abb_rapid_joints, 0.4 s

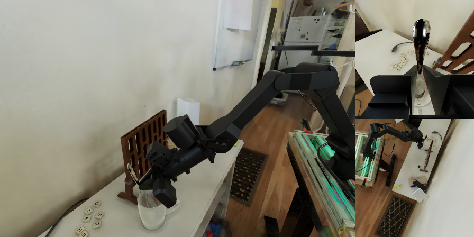R joints 26 134 83 16 0 0, 541 261 143, 74 36 -57, 43 -90 -1, 10. Camera 330 565 502, 32 -86 -41, -94 -35 1
MoveAbsJ [25.8,133.9,83.0,15.8,-0.1,0.3], vmax, fine, tool0;
g_MoveTo 9.6;

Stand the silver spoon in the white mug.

g_MoveTo 36.5;
